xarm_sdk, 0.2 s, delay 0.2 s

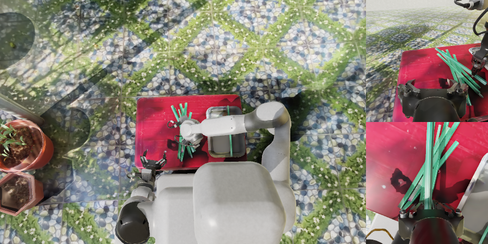R 348 23 52, 0 -1 -100, 45 -89 1, 19. L 300 205 114, 80 -12 -58, -15 -99 0, 88. Camera 47 56 1433, 29 0 -96, -2 -100 -1
right.set_servo_cartesian([348.2, 23.5, 52.3, 179.6, 0.3, 26.6])
right.set_gripper_position(187)
left.set_servo_cartesian([299.9, 205.1, 114.5, 179.9, -54.3, -8.7])
left.set_gripper_position(850)

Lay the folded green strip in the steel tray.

right.set_servo_cartesian([347.7, 26.6, 60.6, 180.1, 0.0, 26.7])
right.set_gripper_position(125)
